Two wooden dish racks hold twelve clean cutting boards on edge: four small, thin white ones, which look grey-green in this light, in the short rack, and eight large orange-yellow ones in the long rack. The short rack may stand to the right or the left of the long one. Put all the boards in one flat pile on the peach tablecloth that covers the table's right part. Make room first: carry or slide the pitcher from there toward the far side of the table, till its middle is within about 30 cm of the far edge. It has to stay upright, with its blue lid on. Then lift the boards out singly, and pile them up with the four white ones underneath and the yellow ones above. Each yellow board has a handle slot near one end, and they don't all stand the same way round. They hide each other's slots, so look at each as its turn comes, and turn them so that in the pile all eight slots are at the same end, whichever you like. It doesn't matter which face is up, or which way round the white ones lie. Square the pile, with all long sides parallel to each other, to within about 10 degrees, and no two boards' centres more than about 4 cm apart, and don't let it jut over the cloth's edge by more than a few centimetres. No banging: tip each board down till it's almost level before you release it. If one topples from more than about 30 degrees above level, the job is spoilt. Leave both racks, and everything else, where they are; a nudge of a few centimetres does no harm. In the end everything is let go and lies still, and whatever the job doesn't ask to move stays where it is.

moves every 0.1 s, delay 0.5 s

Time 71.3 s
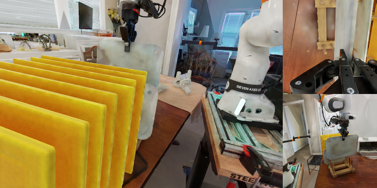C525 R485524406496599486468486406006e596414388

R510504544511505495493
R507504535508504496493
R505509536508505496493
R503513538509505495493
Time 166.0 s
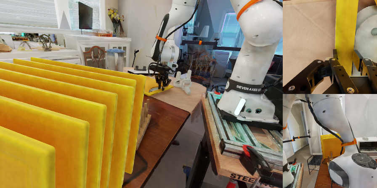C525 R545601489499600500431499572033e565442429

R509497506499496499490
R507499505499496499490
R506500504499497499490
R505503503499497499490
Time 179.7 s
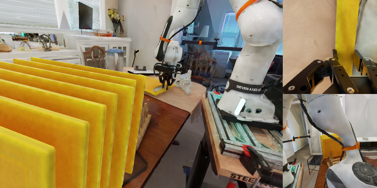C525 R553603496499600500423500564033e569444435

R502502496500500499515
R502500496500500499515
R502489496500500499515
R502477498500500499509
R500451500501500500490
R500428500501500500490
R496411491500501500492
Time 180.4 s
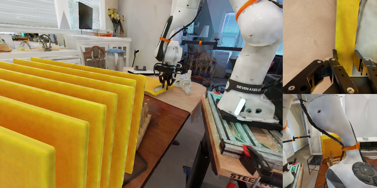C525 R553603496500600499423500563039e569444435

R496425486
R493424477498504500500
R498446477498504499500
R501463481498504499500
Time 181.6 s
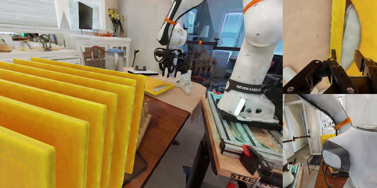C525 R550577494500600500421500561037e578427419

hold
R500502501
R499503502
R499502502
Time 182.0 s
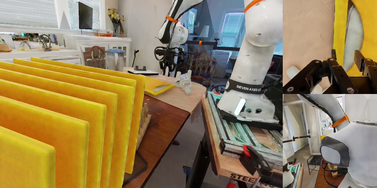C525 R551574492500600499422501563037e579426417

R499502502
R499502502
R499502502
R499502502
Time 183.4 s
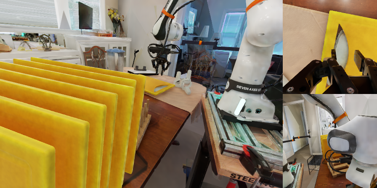C525 R522567475496600495408498538037e579423410

R461453413498468506500e524488477
R466431362499451508500e538486470
R482448398499460506500e530490479
R487419331500441509500e547488470
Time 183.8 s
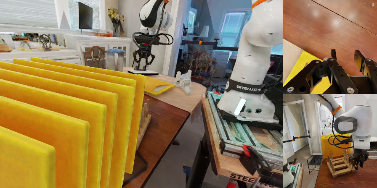C525 R497554448491599489400491502037e582419400

R499438376501456508500e539491478
R520425348503446509500e550492478
R522448402503461507500e538495487
R535446396503458507500e541496489
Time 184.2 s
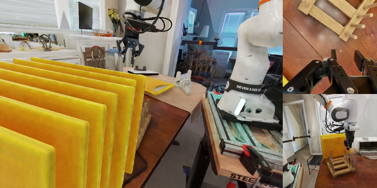C525 R481536409491598483410484460037e589416391

R534458421503465506500e534498493
R525472449502475504500e523499496
R514485478501486503500
R504494498500493502500
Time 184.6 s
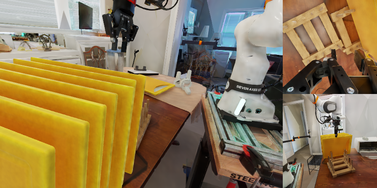C525 R481519368492598480437480425037e598413384

R500499505500496501500
R500500505500496500500
R500500505500497500500
R500500504
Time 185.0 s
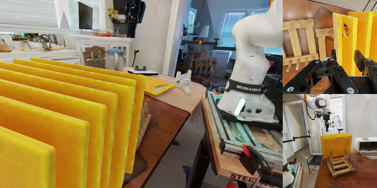C525 R490506342493598481465480409037e608413382

R500500502
hold
hold
hold
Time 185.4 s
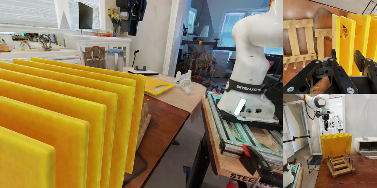C525 R491506343494598481467480408037e609413382

hold
hold
hold
hold
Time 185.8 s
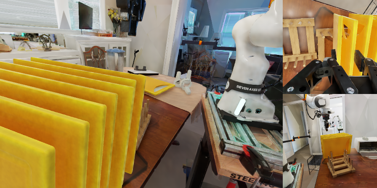C525 R490506343494598481468480407037e608413382

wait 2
R486504501
R472508504
R458512506499500501500
R458513505
R451517506
R447519506
R443520508
R450518507
R450522508
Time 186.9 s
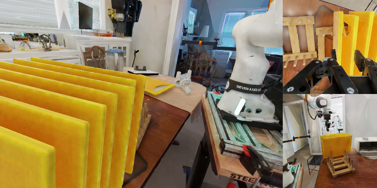C525 R485507345494598480468480408037e603413382

R449526508
R452526507
R459535504
R466543500
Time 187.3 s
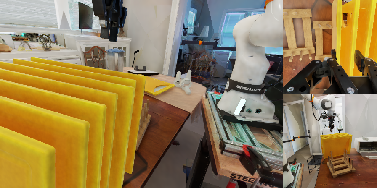C525 R474512347495598479468478408037e592415381

R473542498
R479546495
R482547492
R485543490501499503500
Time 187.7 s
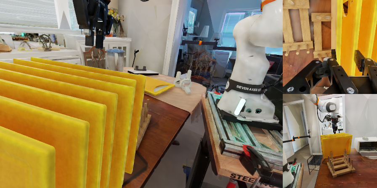C525 R466517348495598478467478408037e583417382

R488540490501499503500
R490530493502499503500
R492522495502499503500
R493513496502499503500
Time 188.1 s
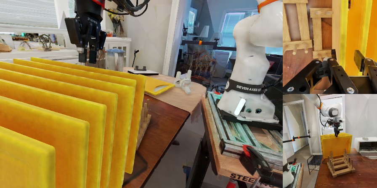C525 R461530348495597478467478408037e573421381

R494507498502499503500
R494505498502499503462
R494505498502499503462
R494505498502499503465
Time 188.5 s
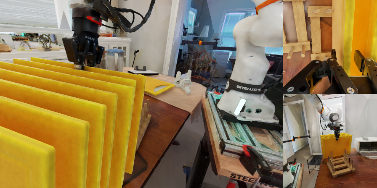C525 R459539346495597478467478408037e568424381

R495505499502499502475
R496505499501500502486
R497505500501500501488
R497505500501500501488
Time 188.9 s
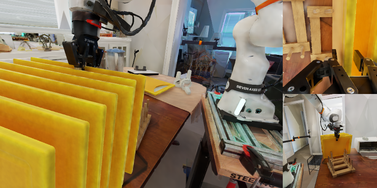C525 R459540345495597478467478408025e568424381

R497505501501501501488
R497505501
R497505501
R497505501
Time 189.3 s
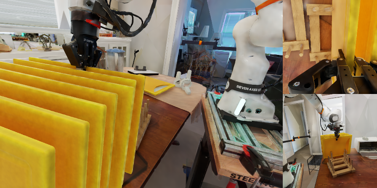C525 R458540345494598479469478408013e568424380

R497505501
R498500502
R498496503
R500475507
R501455512
R503432516
R504410519
R505416516
R506431513
R508432512
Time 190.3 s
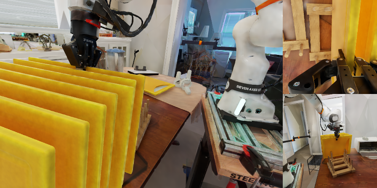C525 R458540345494598479469478407013e568424380

R509428513
R508436511
R506445510
R506457507
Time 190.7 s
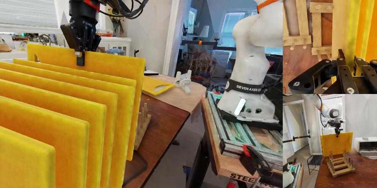C525 R457525349493598480469479407013e573422381

R506466505
R505469504
R505472504
R504479502
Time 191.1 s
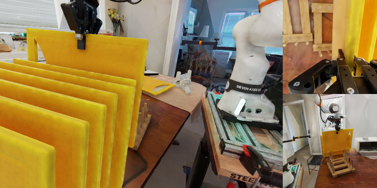C525 R458517350493598480469479407013e577420382

R503489500
R502498497
R500504497
R499506497
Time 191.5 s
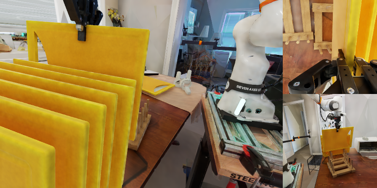C525 R459511352493598480469479407013e579419382

R499506497
R498505497
R498504498
R498502499
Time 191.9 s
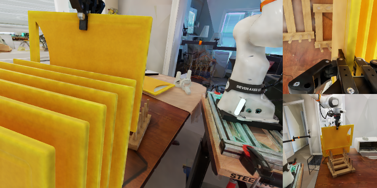C525 R460506353493598480468479408013e582418382

R497500499
R497499499
R497499499
R497499499
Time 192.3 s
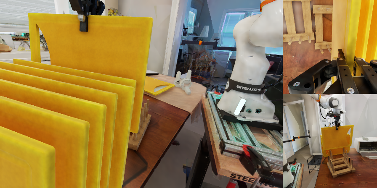C525 R460507352494598480468479408013e581418382

R501498513498494501490
R505497528496489502490
R509496540495484502490
R515496548495481501490
R522496551496479500490
R525495545496480499490
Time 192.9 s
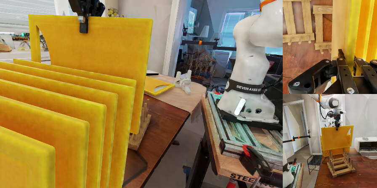C525 R460507352494598480468479408013e581418383

R526495542495479499490
R526495540494478499490
R524496534494480499490
R523496536493479498490
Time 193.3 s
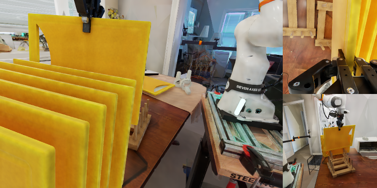C525 R460507365494597475482474405013e581418385

R522496538492477498490
R518495531493480498490
R516498534492479497490
R514501536492477497490
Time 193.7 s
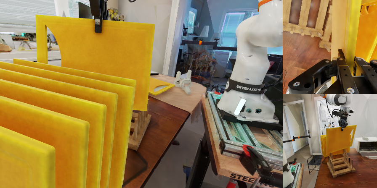C525 R463508377498596471498471404013e582418388

R512502527492480496490
R512503531492479495490
R513504534492477495490
R511502526493481495490
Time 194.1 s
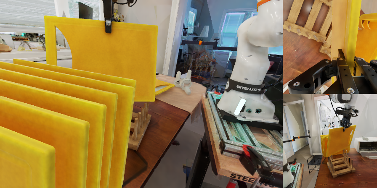C525 R469507389504594467515467407013e581418390

R513504532493479494490
R515505537493476493490
R518506543493472492490
R519508549493471491490
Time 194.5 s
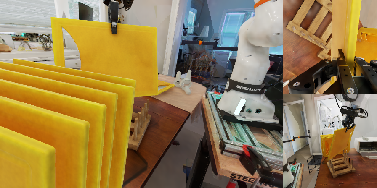C525 R472508399512592463532461413013e577420394

R519509551494471490490
R519509550494471489490
R520509549494470489490
R520508548494470488490
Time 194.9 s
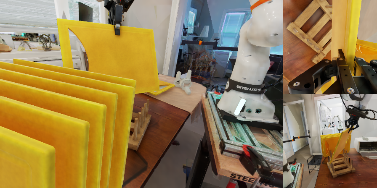C525 R474510409522589461549455425013e570425399

R520508549495470488490
R521507549495471487490
R518504534496479489490
R519504534497479488490
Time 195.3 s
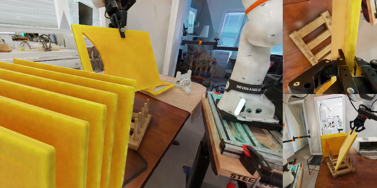C525 R478513424536586465565449443013e561432405

R520504536497477488490
R520500528498481488490
R521502532498479488490
R523504536498477487490
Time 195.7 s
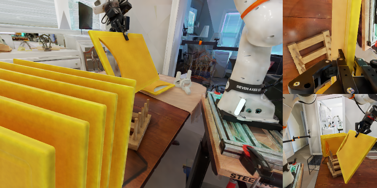C525 R481517438549583473574444462013e553441410

R522502529498481488490
R524504532499480487490
R525505535499478487490
R524502529500481487490
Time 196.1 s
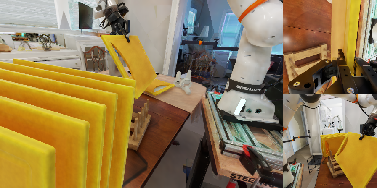C525 R482519447556581482577441476013e549448412

R523504534501480488490
R521507538501477488490
R520506533501480489490
R523508536501479489490
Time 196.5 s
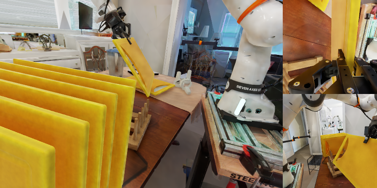C525 R485523457562578493578438492013e546452413

R525509539502477488490
R525506533502480488490
R527506536503478488490
R528505538503476487490
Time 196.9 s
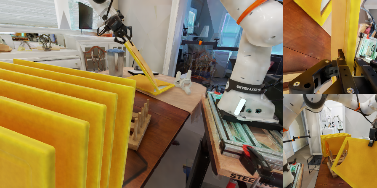C525 R486526467565576505576435505013e545453414

R527500532503479488490
R529500535503477488490
R531500537504476487490
R530497533504478488490
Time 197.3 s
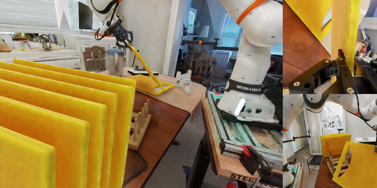C525 R488531475565574515573433515013e546453414

R531499535505478487490
R531501537505476486490
R529498533505478486490
R530503535506478486490
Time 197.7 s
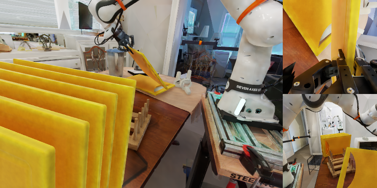C525 R489538487563572530566431528013e547452415

R530506535508479485490
R529507534508479485490
R528514527510484482490
R527520520512489481490
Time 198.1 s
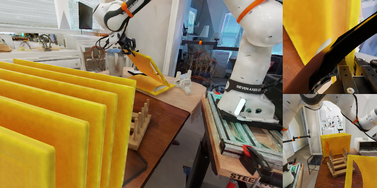C525 R492543497559569543558428537013e549449416

R524527516514493479490
R517519513514494482490
R512520511515495482490
R507517512516495483490
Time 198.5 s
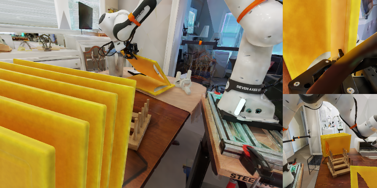C525 R496550505555564555548423541013e549450417

R505515512516496483490
R506513511515497485490
R506513510513497486490
R507512510511497487490
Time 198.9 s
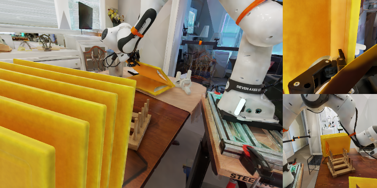C525 R500561506559556559540417539013e546455418

R507510509510498488490
R508509509509498489490
R508507508508498489490
R509504507508498489490
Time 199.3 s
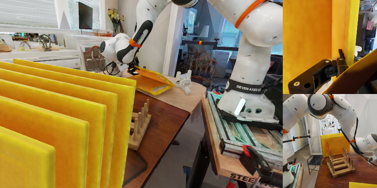C525 R500570507562545564533411532012e541465417

R509503507507497489490
R509503506507497490490
R509504506507497490490
R509503506506497490490
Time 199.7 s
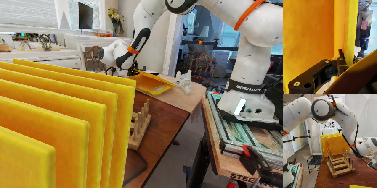C525 R499574507563542566530409528012e539471417

R509502506506497491490
R509500506506497491490
R509499505505497492490
R509499505505497492490
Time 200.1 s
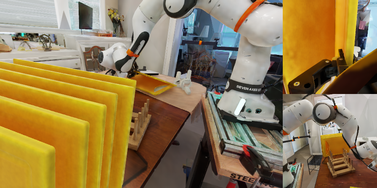C525 R499576508564540566529408527013e538474417

R509499505505497492490
R509498505505498492490
R507495503504498494490
R504492502503499496490
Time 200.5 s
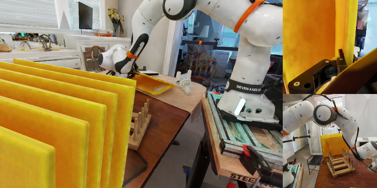C525 R499577508564538567528408526013e537476417

R501490501
R499491499
R499493498
R499493498
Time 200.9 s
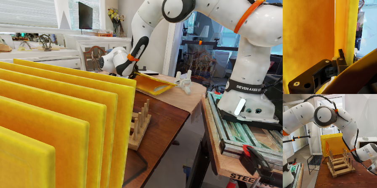C525 R501579509564533569523406524013e536478416

R499493498
R499494498
R500495499
R501497499
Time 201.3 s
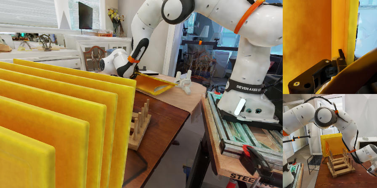C525 R502579509565531570521405523013e536479416

R502498499
R503499499
R503499499
R503499499
R503499499
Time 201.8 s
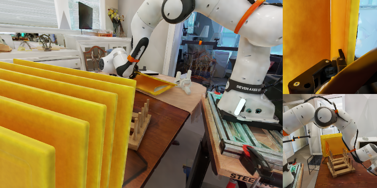C525 R501577509564531570521405522013e536479415

R503499499
R503499500
R502499500
hold
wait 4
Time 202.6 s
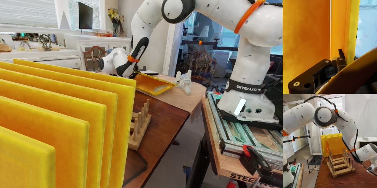C525 R501577509565531570521405522013e536478415

R500501500499500500525
R500501500499500500525
R500501500499500500525
R497506500499499501516
R496510500498498501507
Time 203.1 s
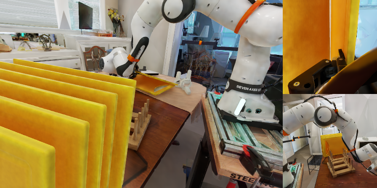C525 R501577509565531570521405522013e536478415

R496511499
R496510500
R495510500
R496507501
